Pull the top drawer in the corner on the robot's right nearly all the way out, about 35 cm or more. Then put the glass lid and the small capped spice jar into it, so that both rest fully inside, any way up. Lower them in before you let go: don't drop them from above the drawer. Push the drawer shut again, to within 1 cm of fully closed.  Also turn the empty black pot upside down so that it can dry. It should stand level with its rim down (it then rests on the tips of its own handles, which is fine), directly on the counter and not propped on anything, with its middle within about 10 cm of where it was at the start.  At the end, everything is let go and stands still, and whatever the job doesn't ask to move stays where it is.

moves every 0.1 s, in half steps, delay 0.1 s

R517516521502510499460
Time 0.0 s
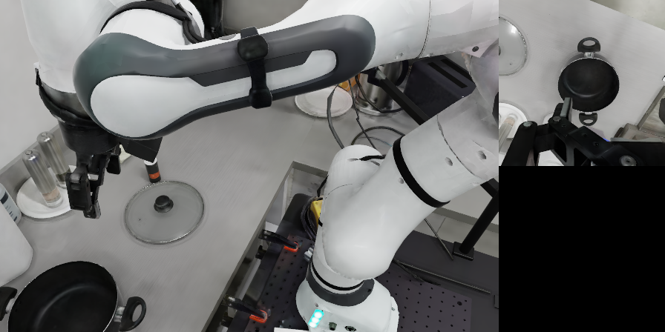C544 R443610348488599499491498400087e572546345

R533530540505520495460
R549544558508528494460
R547536556509524496460
R552536561509526496467
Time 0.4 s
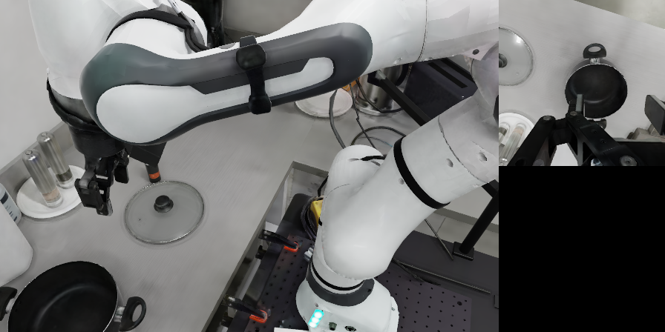C544 R448616354492600502480500402050e574546343

R557538565511530497477
R562544572513534497486
R553534559511526499500
R553536559511526499500
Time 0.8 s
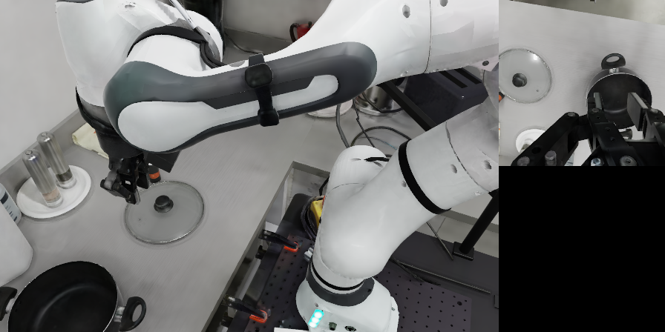C544 R454621361495600506469504405032e577548341

R554538564513530499500
R558544571513532497500
R546534560511526499500
R548536560511526499500
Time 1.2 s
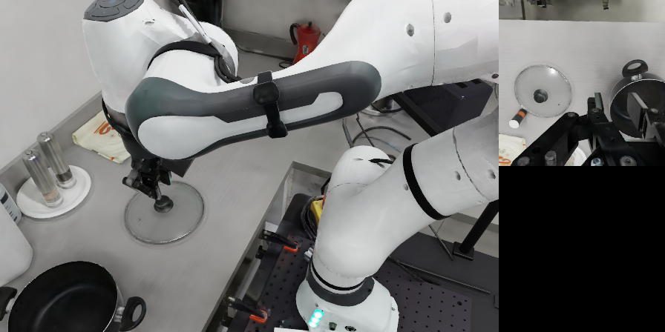C544 R461627369500599510457509410032e579550338

R550538563513530499500
R556544571513532497500
R546534560513526499500
R548536560513526499500
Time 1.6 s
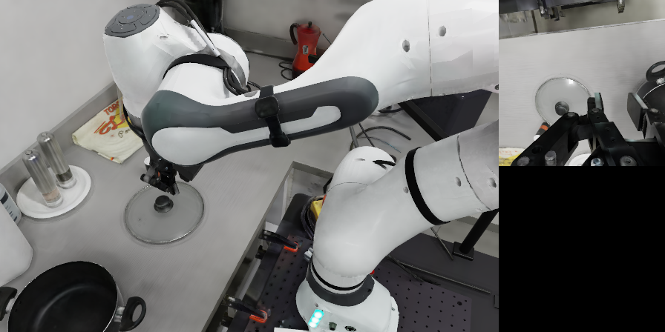C544 R468633377504599514445514417032e580551335

R552538563513528497500
R558542569513532497500
R547534558513526499500
R546534560513526499500
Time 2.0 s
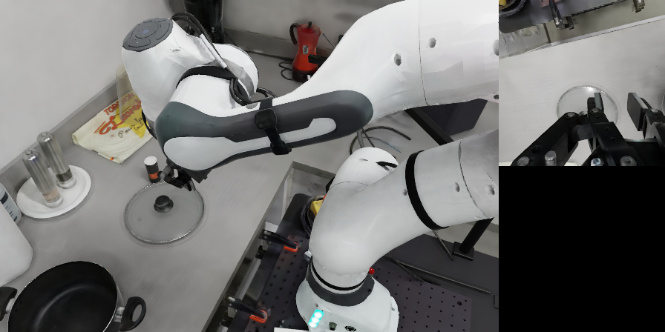C544 R475640385509598517435519426032e579551332

R550536563513528497500
R556542569514532495500
R547534558511526497500
R547536558511526497500
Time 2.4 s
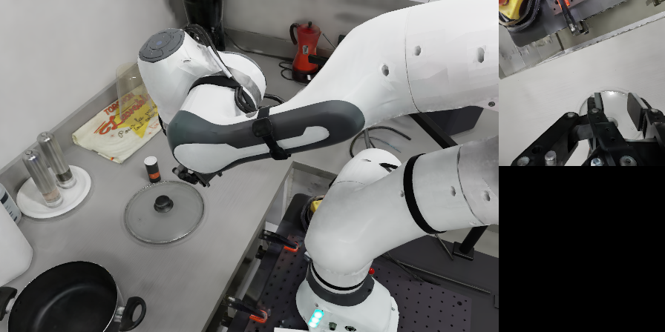C544 R481645393514597519427523436032e577552329

R548540560514528495500
R555546568514532495500
R543538557512524495500
R545540557510526494500
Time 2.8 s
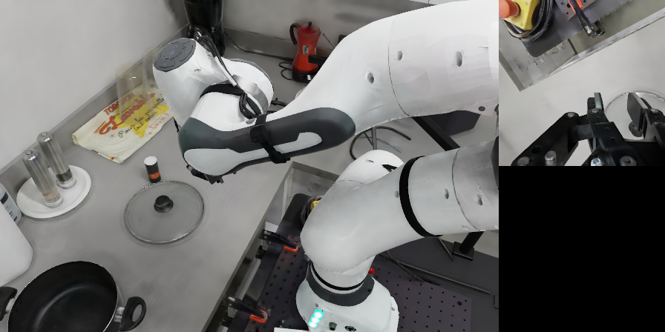C544 R488651400519596521419528448032e574551326

R546540560512528495500
R553546568512532493500
R543538555510524494500
R545540557510524492500
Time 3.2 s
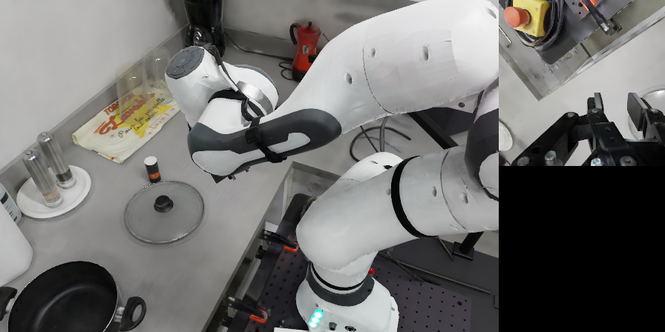C544 R496658409525594522413532462032e566548327

R546542560510526492500
R553548566512530493500
R542540552508526494500
R543542555508526494500
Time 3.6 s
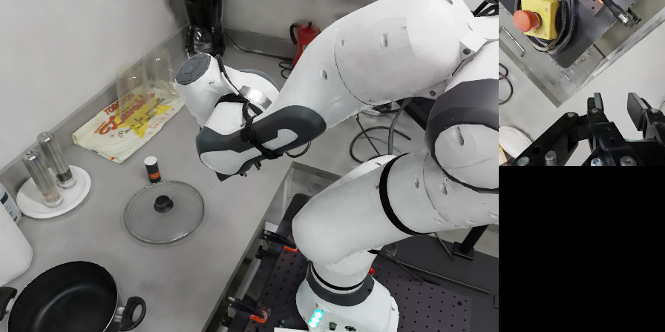C544 R502663416530593522410536473032e559546329

R544542559510528492500
R551546567511530490500
R540538554508524494500
R537540557508524494500
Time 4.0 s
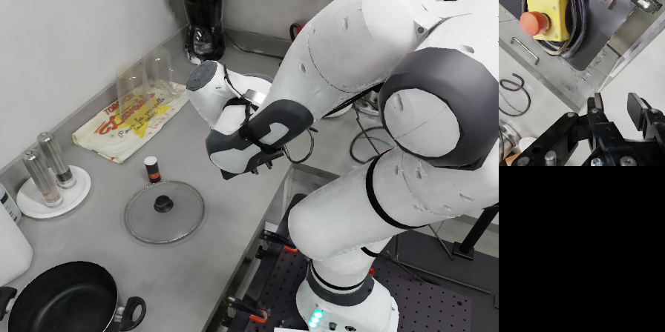C544 R510670424537591521409540489032e550542336

R540540562508528494500
R546544570510530492500e444484601
R534538559506524493500
R534542561505526495500
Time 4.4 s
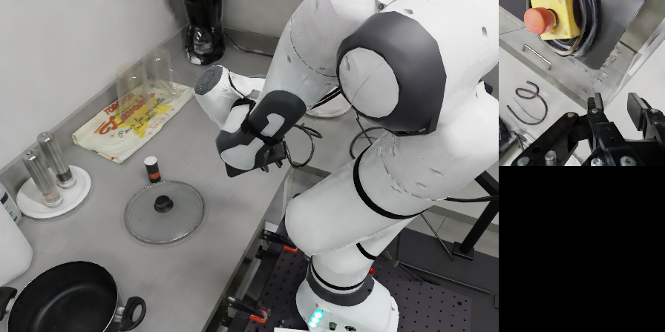C544 R517675431542588520410543501032e544541344

R537544565507528496500
R547550574508532494500
R538542562505526495500
R538546562505526495500
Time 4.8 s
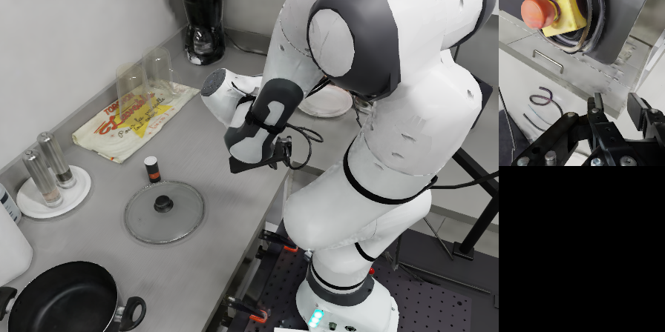C544 R524681439548586517413546516032e539541359

R540548566507528496500
R549552573510530494500
R540544560507524496500
R542546561505526495500
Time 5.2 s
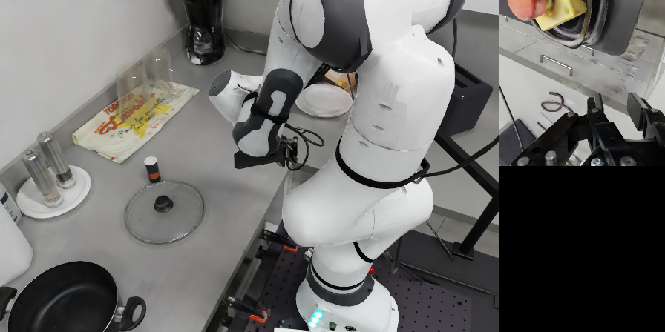C544 R529687446552585514416547528032e537542371

R545548566508528494500
R553550572508532492500
R546540560506526491500
R548544562506526491500
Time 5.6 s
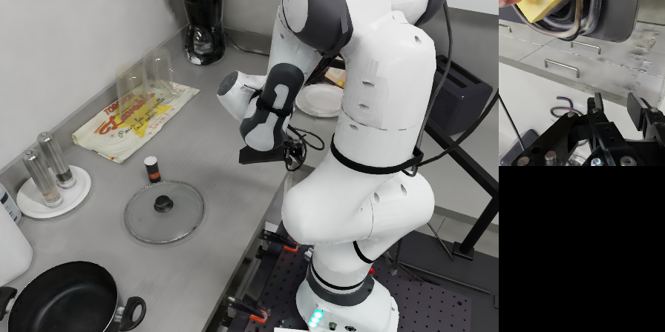C544 R536694455554583509422546542032e536547385

R551544565507528489500
R558548571509530488500
R549540558507524489500
R551546557506522491500
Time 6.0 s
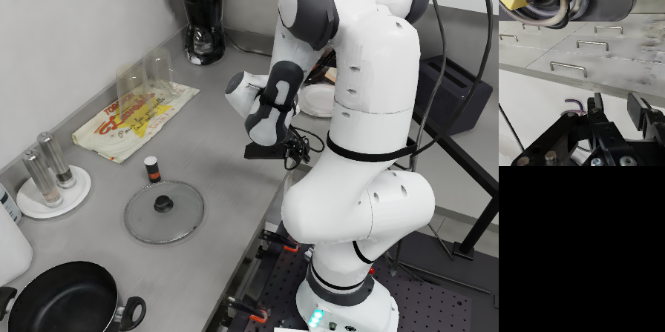C544 R542700462558582504430547553032e536552396

R554552555504522491500
R560556561504524491500
R551546551504520493500
R551556542501512496500
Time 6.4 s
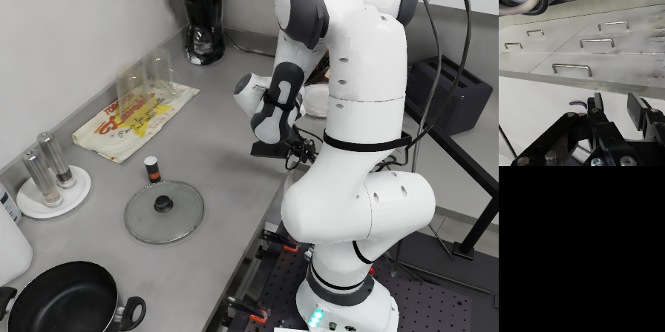C544 R548707468559581500436547561032e536557404

R553564533498506499500
R556576529495504503500
R545564524
R543570517494494507500e511546546
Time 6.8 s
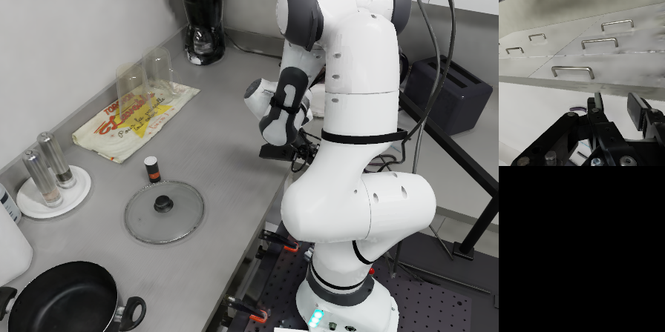C544 R555715471559581496438548562032e538564411

R541576511489486512500
R545584503486480515500
R539568502489484512500
R541572500488482513500
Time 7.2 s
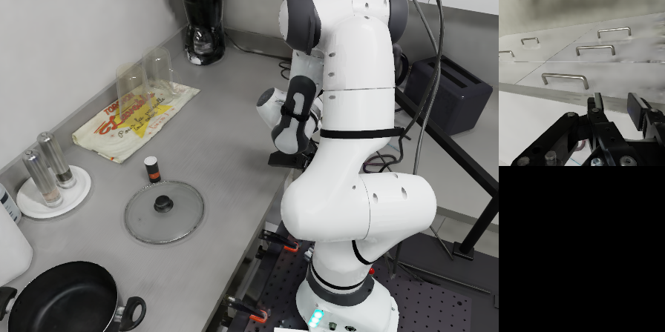C544 R561727470554584495432547556032e541571418

R541574500486480513500
R544582499485478517500
R537568499488482513500
R539574500488480513500
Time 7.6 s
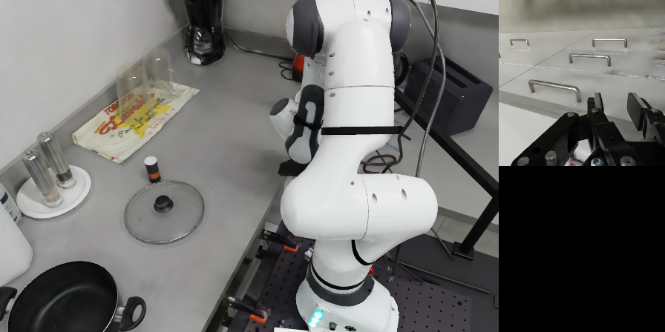C544 R566737469549587493425546548032e545576422

R539578500486478515500
R544586499485476517500
R537572499488480513500
R547572502492480506500e517562529
